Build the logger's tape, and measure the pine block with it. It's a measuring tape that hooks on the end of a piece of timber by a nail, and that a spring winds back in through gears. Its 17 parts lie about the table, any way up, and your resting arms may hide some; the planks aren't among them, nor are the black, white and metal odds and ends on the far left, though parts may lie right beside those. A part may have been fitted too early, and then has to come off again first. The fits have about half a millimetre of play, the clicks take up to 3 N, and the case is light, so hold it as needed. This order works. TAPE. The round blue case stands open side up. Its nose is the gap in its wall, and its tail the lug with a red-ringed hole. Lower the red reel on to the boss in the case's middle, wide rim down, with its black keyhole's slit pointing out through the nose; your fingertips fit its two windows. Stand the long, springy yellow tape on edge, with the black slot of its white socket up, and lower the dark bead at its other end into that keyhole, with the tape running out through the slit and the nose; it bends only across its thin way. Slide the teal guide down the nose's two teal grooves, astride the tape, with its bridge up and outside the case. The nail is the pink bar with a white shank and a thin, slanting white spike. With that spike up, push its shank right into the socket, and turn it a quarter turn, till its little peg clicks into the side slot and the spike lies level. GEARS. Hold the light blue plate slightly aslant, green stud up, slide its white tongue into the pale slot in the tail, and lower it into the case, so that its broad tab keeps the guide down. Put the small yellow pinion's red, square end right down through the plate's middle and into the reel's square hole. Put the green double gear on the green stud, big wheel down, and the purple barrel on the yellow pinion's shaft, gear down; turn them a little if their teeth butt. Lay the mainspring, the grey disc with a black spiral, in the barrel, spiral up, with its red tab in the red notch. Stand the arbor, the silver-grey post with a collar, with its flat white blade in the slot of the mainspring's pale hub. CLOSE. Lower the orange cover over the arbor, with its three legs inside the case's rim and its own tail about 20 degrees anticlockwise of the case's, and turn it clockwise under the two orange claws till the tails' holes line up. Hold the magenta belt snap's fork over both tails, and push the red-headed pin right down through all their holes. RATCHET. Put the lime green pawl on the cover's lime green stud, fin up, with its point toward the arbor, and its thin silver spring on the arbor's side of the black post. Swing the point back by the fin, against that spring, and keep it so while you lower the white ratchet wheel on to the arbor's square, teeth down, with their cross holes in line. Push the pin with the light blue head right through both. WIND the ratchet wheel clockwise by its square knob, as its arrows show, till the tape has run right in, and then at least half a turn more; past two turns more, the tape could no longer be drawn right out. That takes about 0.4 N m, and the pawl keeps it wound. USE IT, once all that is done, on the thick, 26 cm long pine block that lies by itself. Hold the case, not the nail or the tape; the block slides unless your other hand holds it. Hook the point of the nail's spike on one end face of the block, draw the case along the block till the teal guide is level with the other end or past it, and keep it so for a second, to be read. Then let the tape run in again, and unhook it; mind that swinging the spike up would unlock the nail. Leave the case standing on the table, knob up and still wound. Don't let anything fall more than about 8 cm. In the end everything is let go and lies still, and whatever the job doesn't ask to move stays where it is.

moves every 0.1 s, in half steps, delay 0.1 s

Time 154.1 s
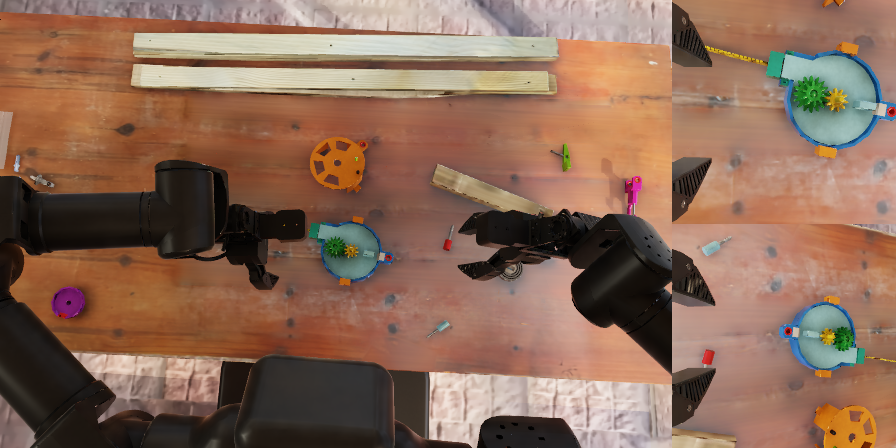C577 R558752296459591503506500600059e625674218 L466767294518598501502501400085e384674275

L373504469502474498500
L372506465500474496500
L375506467500474496500
L377506467500474496500
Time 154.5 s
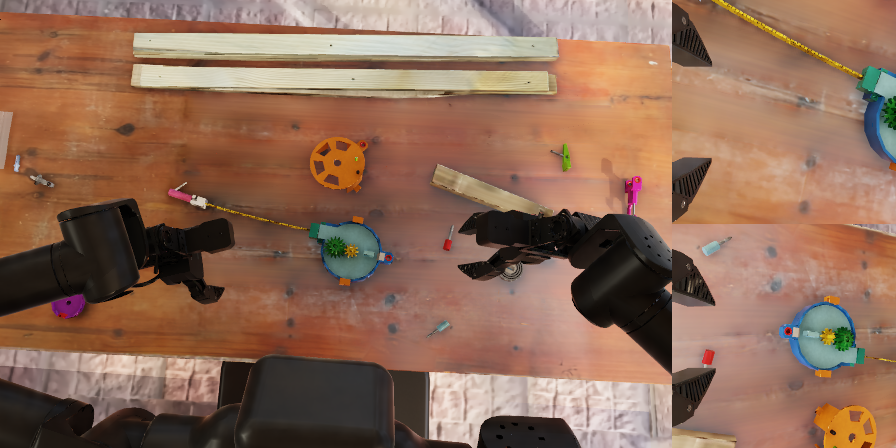C577 R558752296459591503506500600059e625674218 L438769288519598506521502402085e364679246

L378506464500474496500
L378508464500474496500
L376508465500472496500
L371508467500472498500
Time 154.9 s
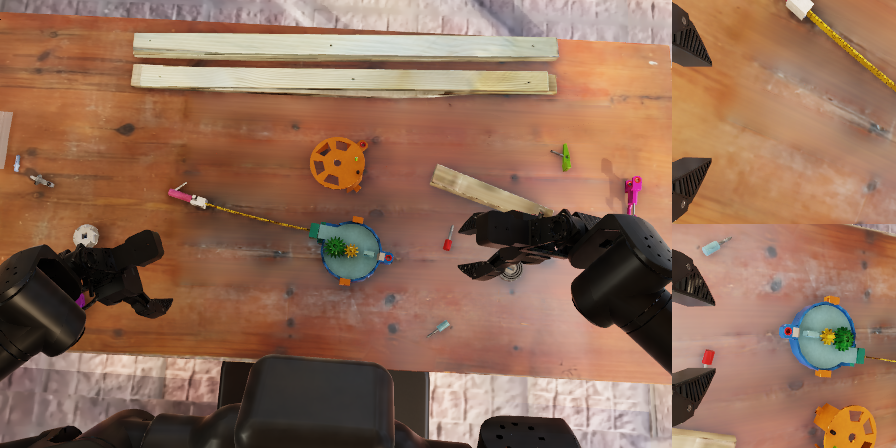C577 R558752296459591503506500600059e625674218 L412770282520597510539502408085e359686210

L367508469500472498500
L367508471500472498500
L365506472500470498500
L377506475500474500500
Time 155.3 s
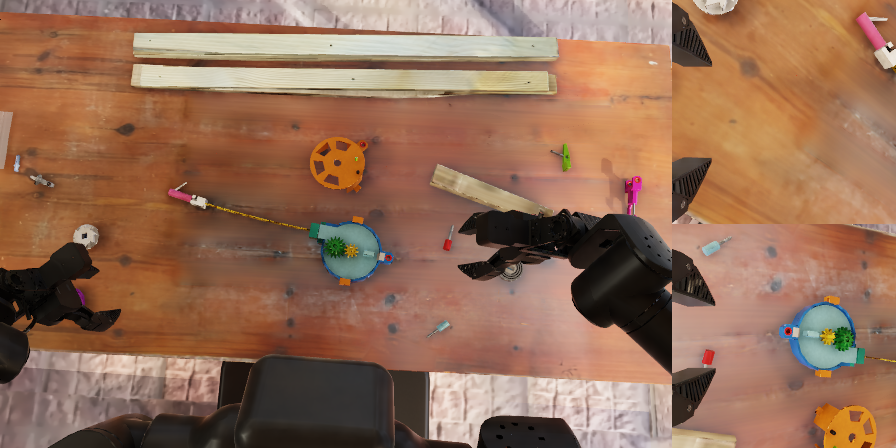C577 R558752296459591503506500600059e625674218 L386771276520597515556501417085e364684189

L388506478502476500500
L422504483502484500500e512508479
L447502489500488500500
L480500500
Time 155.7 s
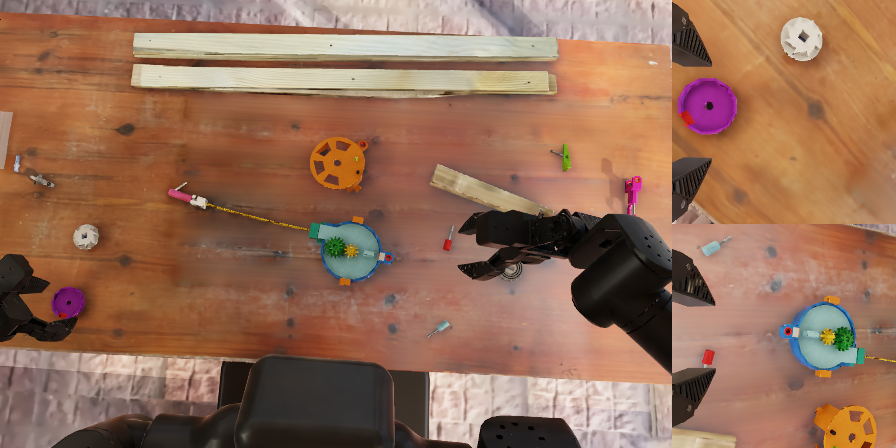C577 R558752296459591503506500600059e625674218 L365772271518597518568501427085e367684182

L494500501
hold
hold
L502508504
L505518506
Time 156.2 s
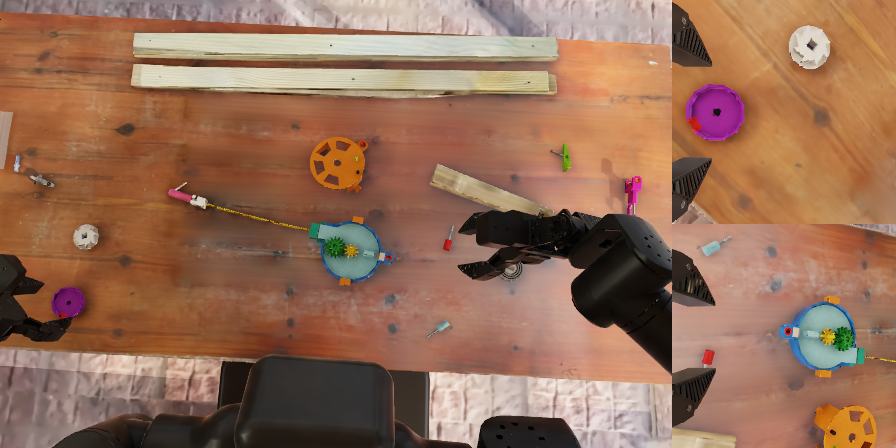C577 R558752296459591503506500600059e625674218 L364773271518597518569501427085e367685182

L507532507
L509540509
L509534507
L508524505
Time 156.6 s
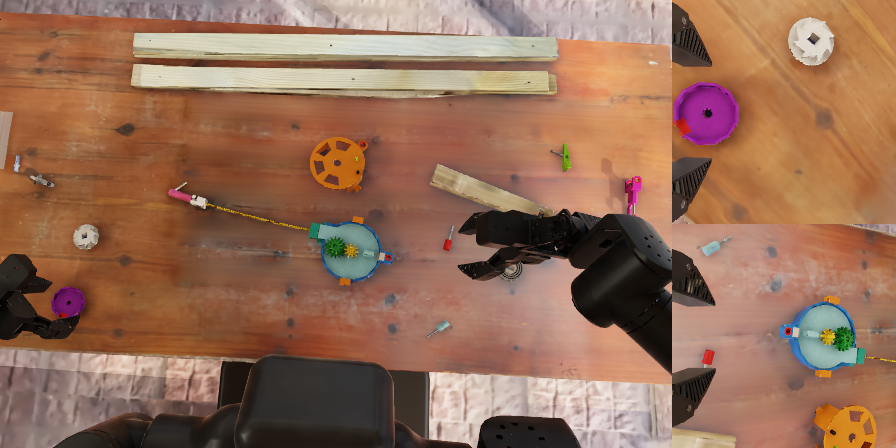C577 R558752296459591503506500600059e625674218 L365779272518597518569501427085e366686184

L504514504
L502508504
L500504504500498500460
L502500502502500500460
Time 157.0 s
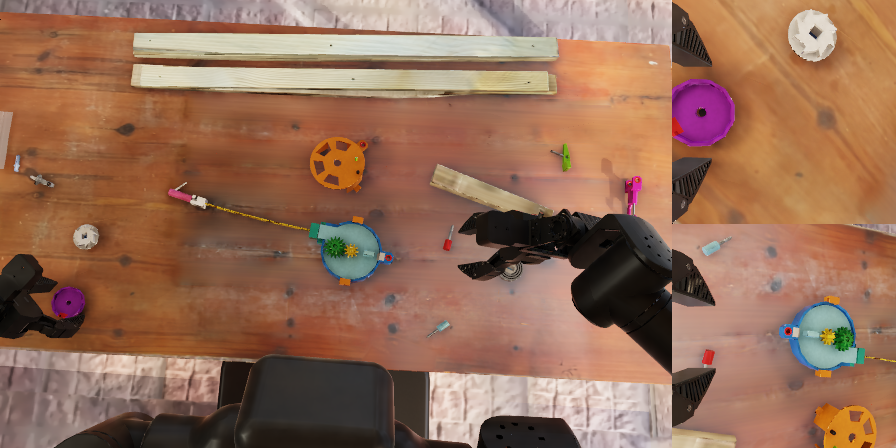C577 R558752296459591503506500600059e625674218 L366782273518597518569501427081e366687185

L502500502502500498460
L500500500500500500460
L500500502500500500460
L500500502500500500460
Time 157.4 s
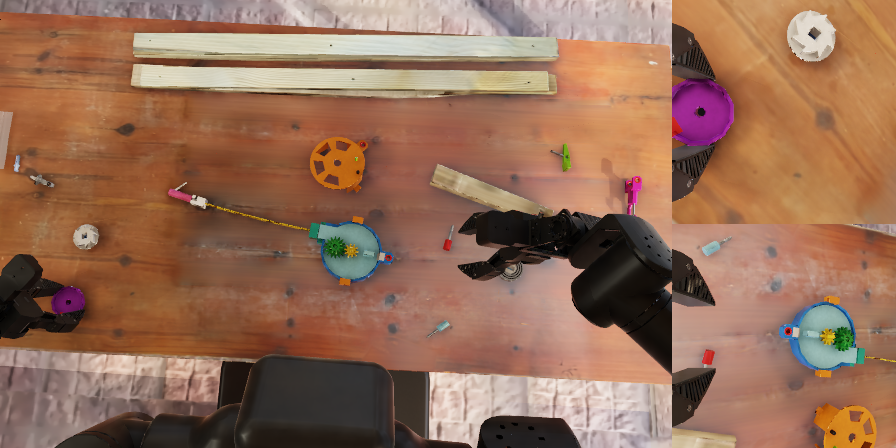C577 R558752296459591503506500600059e625674218 L366782273518597519569501428062e366687185

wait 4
L500482500
L500464500
L537458507500514500490
L575460511500526500490
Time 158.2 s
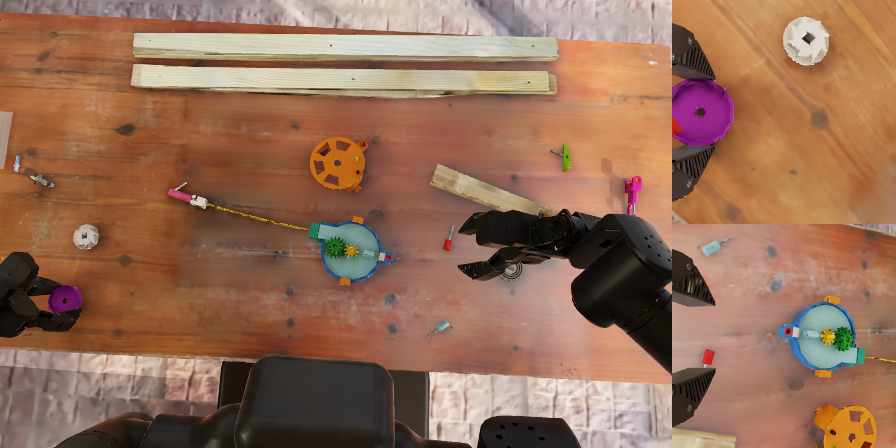C577 R558752296459591503506500600059e625674218 L368777273519597518568501426062e366686185

L608472519500536500490
L622482521500542500490
L632488521500546500490
L632490519500546500490
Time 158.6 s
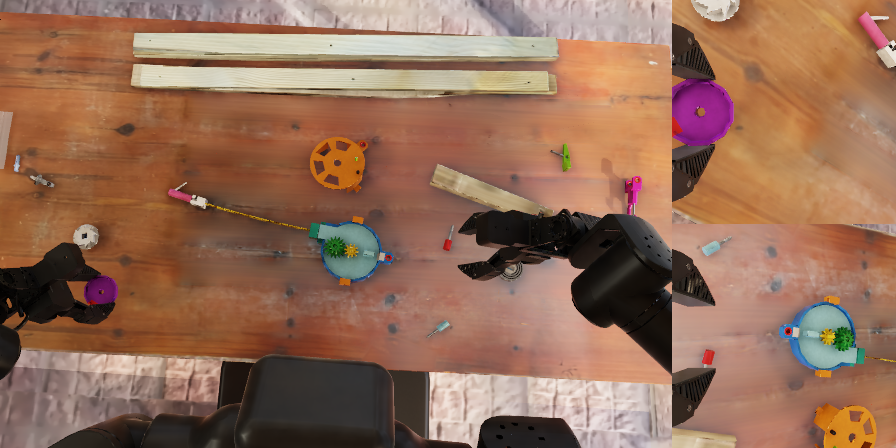C577 R558752296459591503506500600059e625674218 L389772278523596513546501411062e363685192

L630490519500544500490
L630488521500544500490
L630486521500544500490
L630488521500544500490
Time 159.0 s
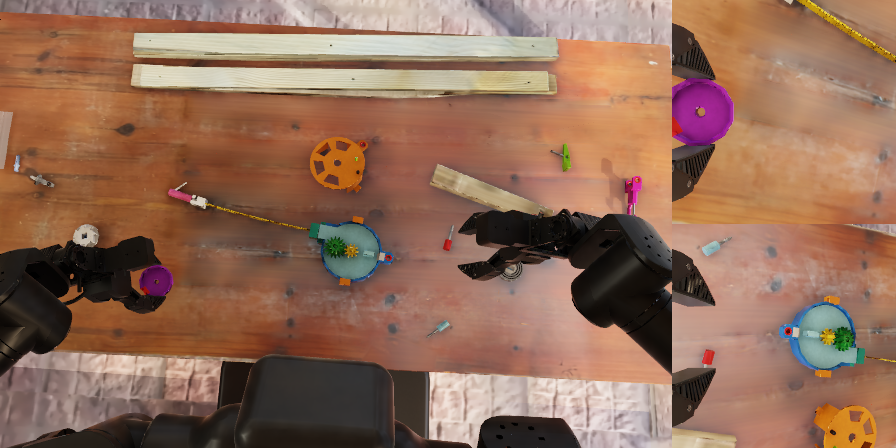C577 R558752296459591503506500600059e625674218 L416770282525597505516501401062e359684213

L628488521500544500490
L628488521500544500490
L626488523500544500490
L625486525502544500490
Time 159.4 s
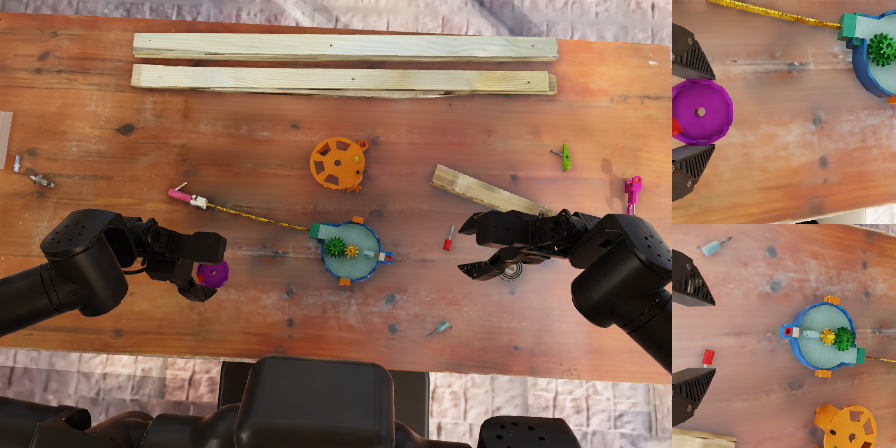C577 R558752296459591503506500600059e625674218 L444768286526597496483500401062e363681245

L625486527502544500490
L625488525500542500490
L626490523500542500490
L627492525500542500490
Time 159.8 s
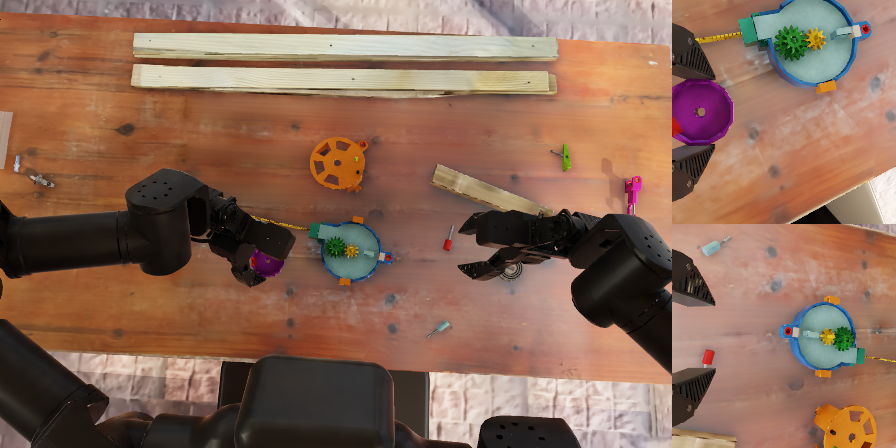C577 R558752296459591503506500600059e625674218 L470765292523597488453501412062e382678273

L627496527500542500490
L627498527500542500490
L615500524500538500490
L602502523500532498490
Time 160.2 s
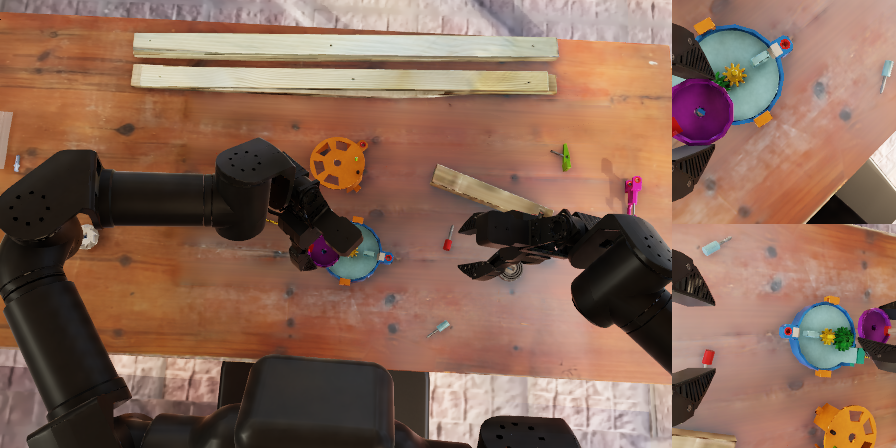C577 R558752296459591503506500600059e625674218 L496764296518597482427500432062e406677289

L558518515500516498490
L517532507
L498524500
L500510496
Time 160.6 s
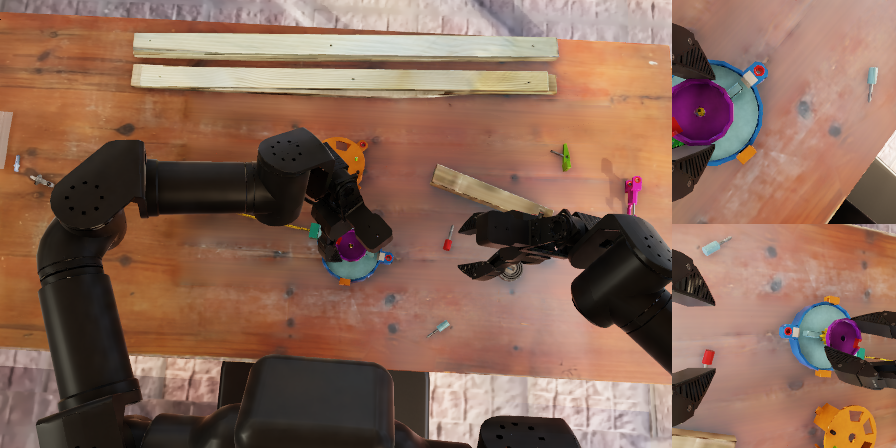C577 R558752296459591503506500600059e625674218 L506767299517597480420501440062e419680293

hold
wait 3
L502502500500498500490
L504506500500496502490
L502510498
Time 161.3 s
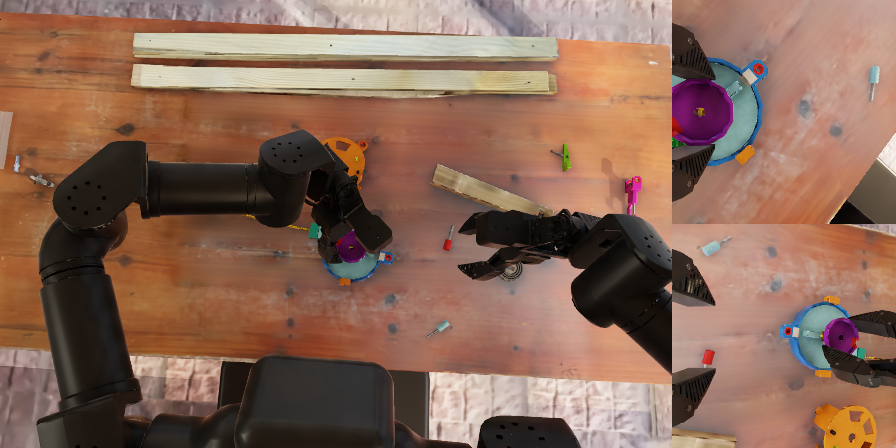C577 R558752296459591503506500600059e625674218 L507768299517597480421501439062e419681293

L502510498
L498512500
L498512500
L498508500
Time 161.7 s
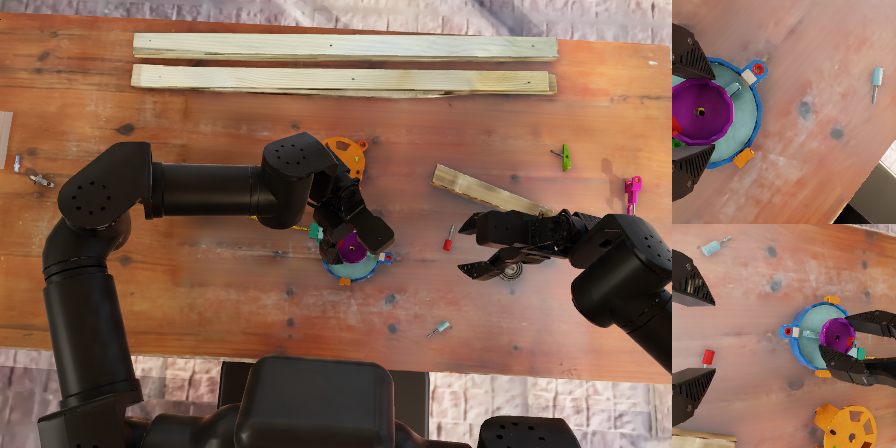C577 R558752296459591503506500600059e625674218 L507770299516597480421501438062e420682293

hold
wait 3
L500504500
L500506500
L500504500
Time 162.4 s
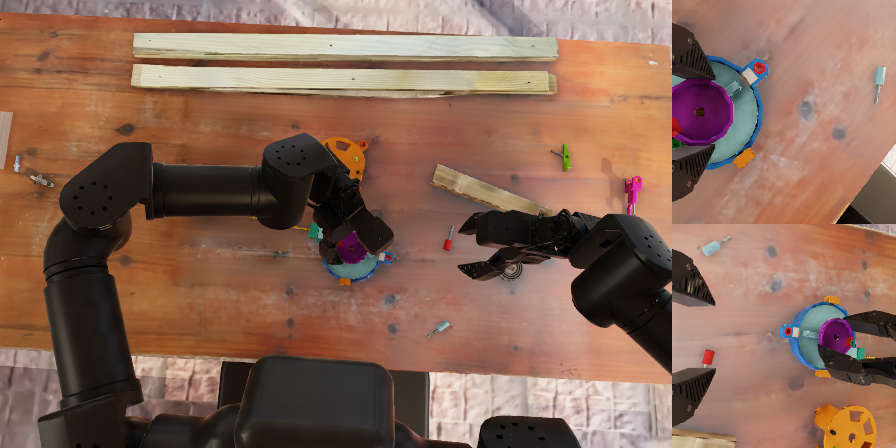C577 R558752296459591503506500600059e625674218 L507771299516597480421501438062e420682293

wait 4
L500504498
L500508498
L500506498
hold
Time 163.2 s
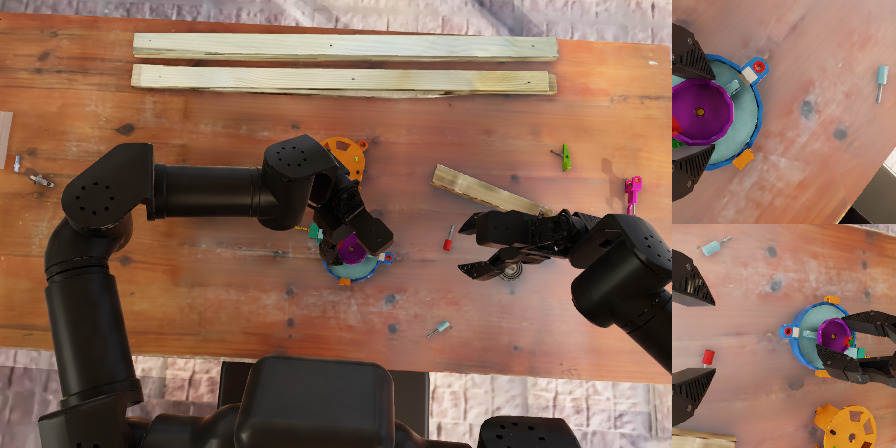C577 R558752296459591503506500600059e625674218 L507772299516597480421500438062e420683293

hold
hold
L500500500500500498514
L500500500500500498510
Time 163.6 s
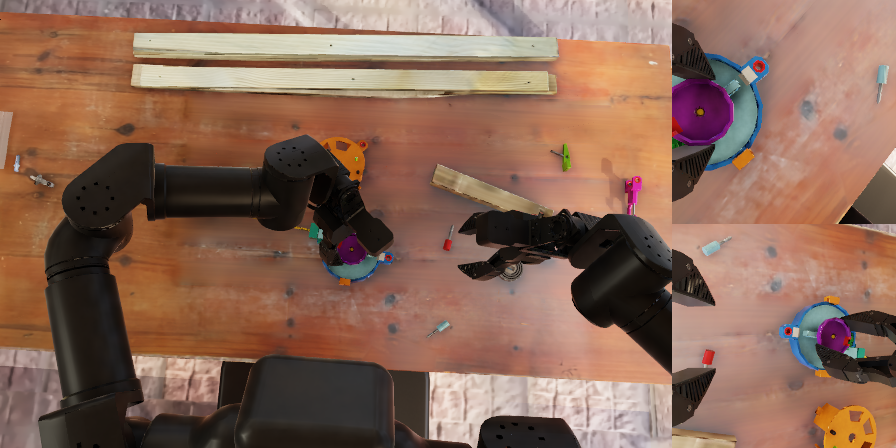C577 R558752296459591503506500600059e625674218 L507773298516597480421501438062e420683293

L498500500500500500509
hold
hold
hold
